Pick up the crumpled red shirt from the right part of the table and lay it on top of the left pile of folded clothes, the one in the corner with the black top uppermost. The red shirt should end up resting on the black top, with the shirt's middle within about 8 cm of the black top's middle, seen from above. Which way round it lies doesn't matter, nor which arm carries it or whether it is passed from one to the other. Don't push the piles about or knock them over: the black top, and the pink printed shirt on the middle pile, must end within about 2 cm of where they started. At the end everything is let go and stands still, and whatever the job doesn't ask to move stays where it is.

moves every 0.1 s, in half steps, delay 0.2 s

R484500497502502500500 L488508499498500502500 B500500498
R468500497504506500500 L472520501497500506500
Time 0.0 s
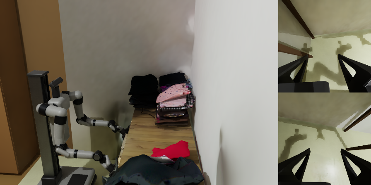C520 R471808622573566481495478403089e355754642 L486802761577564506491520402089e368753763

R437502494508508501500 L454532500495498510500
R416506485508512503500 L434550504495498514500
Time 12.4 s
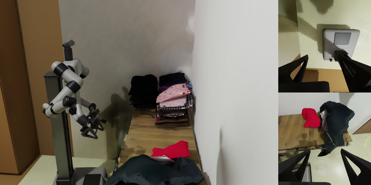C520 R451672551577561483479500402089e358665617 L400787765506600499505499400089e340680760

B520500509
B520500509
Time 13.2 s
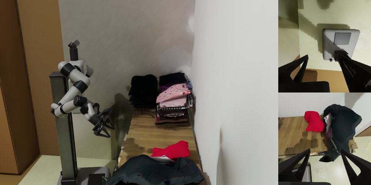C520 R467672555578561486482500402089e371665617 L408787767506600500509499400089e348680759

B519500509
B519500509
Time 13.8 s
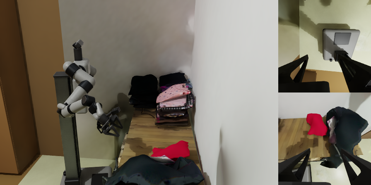C520 R478672558578561488485500401089e381665617 L414787768506600500511499401089e354680759

B520500509
B520499509
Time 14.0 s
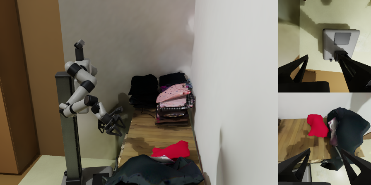C520 R482672559578561489486500401089e385665617 L416787769506600500512499401089e356680758

B519499509
B519500509
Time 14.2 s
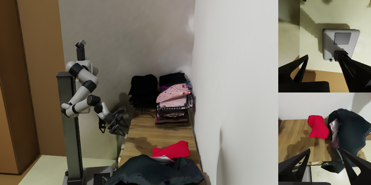C520 R486672560578561490487500401089e388665618 L418787769506600500513499401089e358680758

B519500509
B519500509
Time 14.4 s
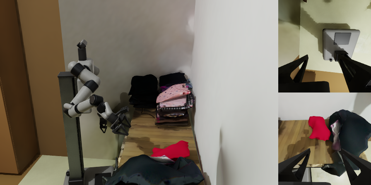C520 R490672561578561490488500401089e391665618 L420787770506600500514499401089e361680758

B519500508
B519500508
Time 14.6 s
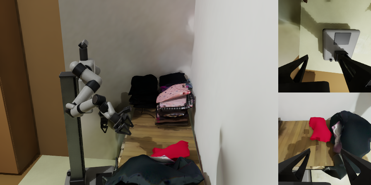C520 R494672562578561491489500401089e395665618 L421787770506600500515499401089e362680758

B519500509
B520500509
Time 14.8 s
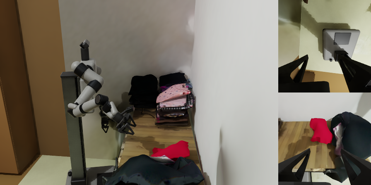C520 R498672564578561492490500401089e398665618 L423787771506600500516499401089e364680758

B520500509
B520500509
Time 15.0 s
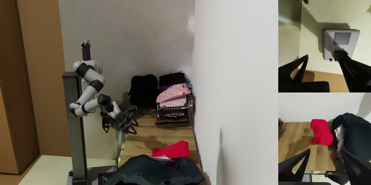C520 R502672565579561493491500400089e401665619 L425787771506600500517499401089e367680758

B519500508
B519499509
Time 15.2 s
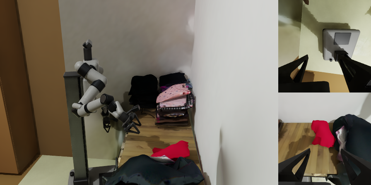C520 R506672566579561493492500400089e405665619 L427787772506600500518499402089e369680758

B519499509
B519499509
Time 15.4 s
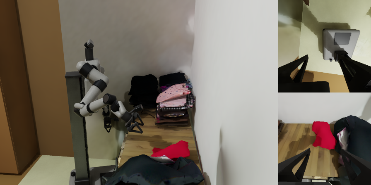C520 R510672568579561494493500400089e408665619 L429787772506600500519499402089e371680758

B519500509
B519500508
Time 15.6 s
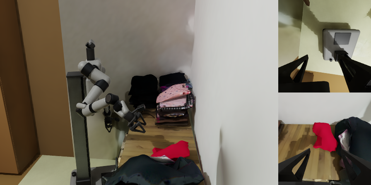C520 R513672569579561495494500400089e412665620 L431787773506600500520499402089e373680758

B519500508
B520500509
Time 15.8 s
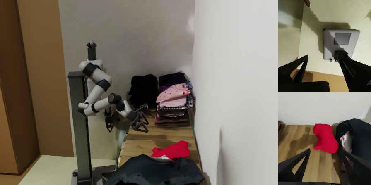C520 R517672570579561496495500400089e415665620 L433787773506600500521499402089e375680758

B520500509
B520500509
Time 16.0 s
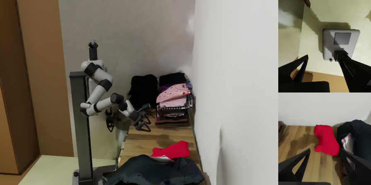C520 R521672572579561496496500400089e418665621 L435787774506600501522499402089e377680758

B520500509
B519500509
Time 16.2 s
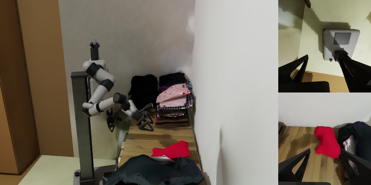C520 R525672573579561497497500400089e422665621 L437787775506600501523499403089e379680758

B519500509
B519499509
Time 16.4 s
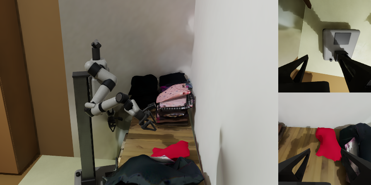C520 R529672575579561498498500400089e425665622 L438787776506600501524499403089e381680759

B519499508
B519499508
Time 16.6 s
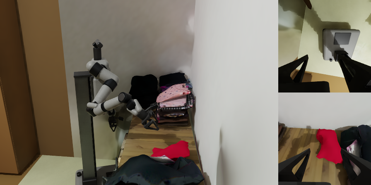C520 R532672577579561499499500400089e428665622 L440787776506600501525499403089e383680759

B514500506
B510500503
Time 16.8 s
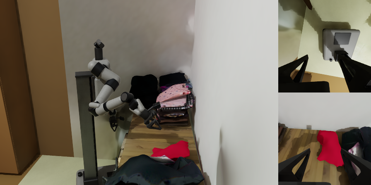C520 R536672578579561499499500400089e431665623 L442787777506600501526499403089e385680759

B505501501
hold
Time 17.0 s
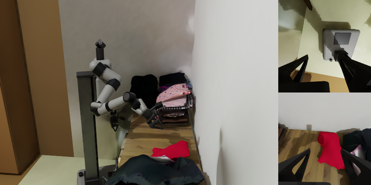C520 R539672579579561500500500400089e434665623 L443787777506600501526499403089e386680759

hold
hold
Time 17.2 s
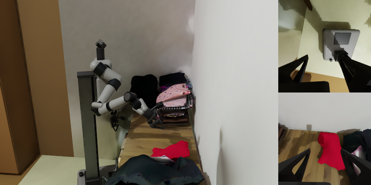C520 R539672579579561500500500400089e434665623 L444787777506600501526499403089e386680759

hold
R504510493499494502500
R508524484499488504500
R512546472498478508500
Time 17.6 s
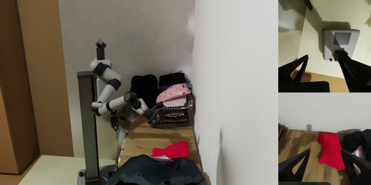C520 R540672578579561500500499400089e434664623 L444787778506600501526499403089e386680759

R511560466499472510500
R507540475500480508500
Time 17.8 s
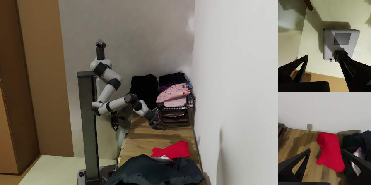C520 R541676576578562505508498400089e435662621 L444787778506600501526499403089e386680759

R508536477498480508500
R516546471498472508500
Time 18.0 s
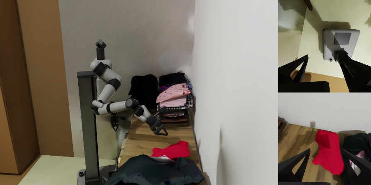C520 R541682572576565510514499401089e436660618 L444787778506600501526499403089e386680759

R509542475500482508500
R513536481498484506500
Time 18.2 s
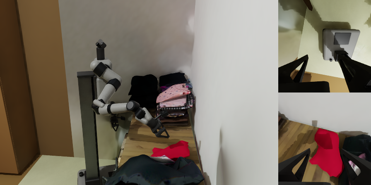C520 R543687569573567517524498403089e438657616 L444787778506600501526499403089e387680759

R525540482497478503500
R519542482499482504500
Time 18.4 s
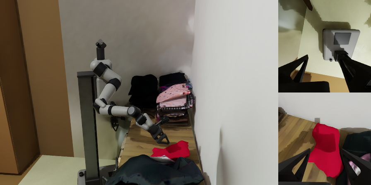C520 R544691567571568520528498404089e442655615 L444787778506600501526499403089e387680759

R519540491499490502500
R525542500499492502500
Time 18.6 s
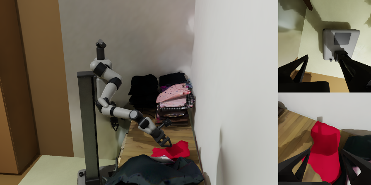C520 R545697565568570524534499406089e446653614 L444787778506600501526499403089e387680759

R524542504499494502500
R515516498
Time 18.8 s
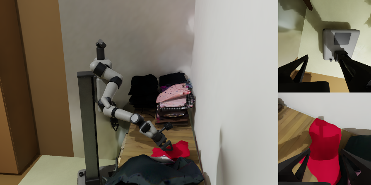C520 R547703565566570526537500407089e449653613 L444787778506600501526499403089e387680759

R515510498
R515516500
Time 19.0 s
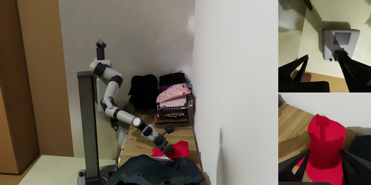C520 R548706566565571527538500408089e452652614 L444787778506600501526499403089e387680759

R512524503
R510516501
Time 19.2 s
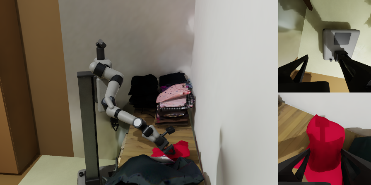C520 R550708565565571527539499408089e454652614 L444787778506600501526499403089e387680759

R510512503
R507512504
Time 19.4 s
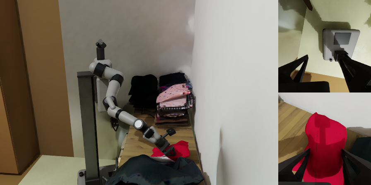C520 R551710565566571527539499408089e456652614 L444787778506600501526499403089e387680759

R503516503
R503520503
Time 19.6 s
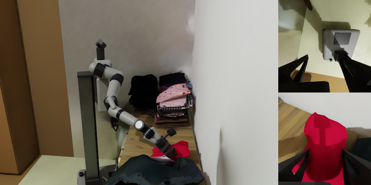C520 R552710565566570527539499408089e457651614 L444787778506600501526499403089e387680759

R501524504
R498522506
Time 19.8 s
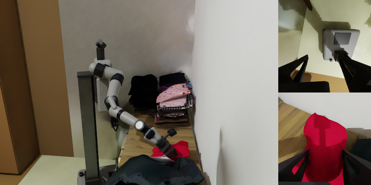C520 R553710565567570527539498408089e458651614 L444786778506600501526499403089e387680759

R495520505
R492520506
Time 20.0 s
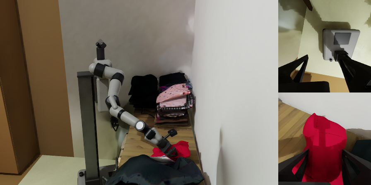C520 R553710565567569526539498408089e459651615 L444786778506600501526499403089e387680759

R492518506
R490520506
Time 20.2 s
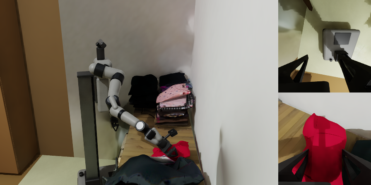C520 R553710565567569526539498408089e460651615 L444786778506600501526499403089e387680759

R491520504
R491520504
R490518506
R490518506
R490520506
R489520503501500502460
R489520503501500502460
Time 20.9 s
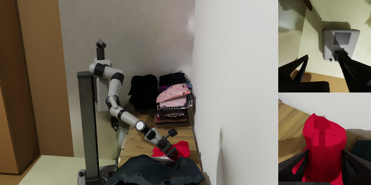C520 R554710565567569526538498408089e460651615 L444786778506600501526499403089e387680759

R491518504501500504460
R491516504501500504460
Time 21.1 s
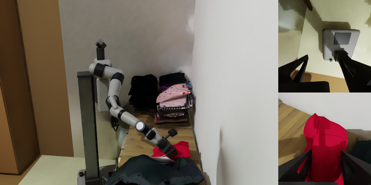C520 R554711565567569527539497408056e460651615 L444786778506600501526499403089e387680759

R488520505503500505460
R488518505503500505463
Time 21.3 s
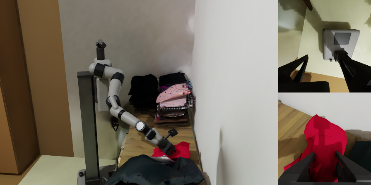C520 R554710565568569526538497408038e460651615 L444786778506600501526499403089e387680759

R488518505501500504463
R488518505501500504463
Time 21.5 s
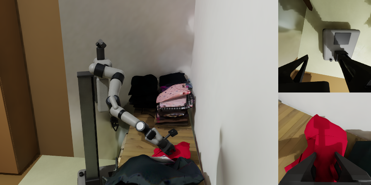C520 R554710565568569526538497408038e460651615 L444786778506600501526499403089e387680759

R485498509
R485478511503498503490
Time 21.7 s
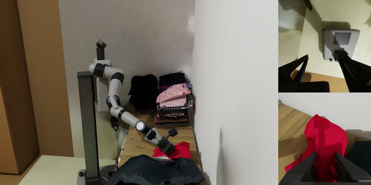C520 R554710565568569526538497408038e460651615 L444786778506600501526499403089e387680759

R484444512504498499490
R492412514505496497490
